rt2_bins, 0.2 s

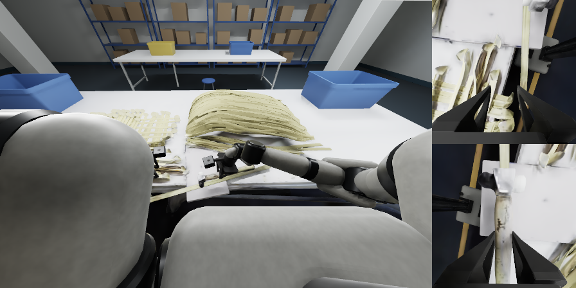R 363 40 82, -9 33 -94, 96 28 0, 30. L 353 323 121, 10 -33 -94, -96 -29 0, 50. Base. Camera 66 62 586, 70 0 -71, 0 -100 0

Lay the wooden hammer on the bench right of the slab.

0 134 87 126 127 128 120 255 127 126 128 129 129 128 115 128 128 128
